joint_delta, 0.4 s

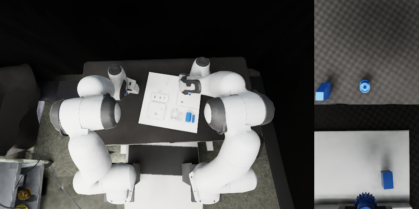R joints 2 29 2 -124 -4 152 64, 555 -205 77, -1 -1 -100, -19 -98 1, 14. L joints 6 26 -5 -132 5 158 52, 518 247 64, -1 -1 -100, -18 -98 1, 32. Camera 48 29 1173, 32 0 -95, 0 -100 0

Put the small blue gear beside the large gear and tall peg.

R433463505430518543417486 L500500500500500500500501
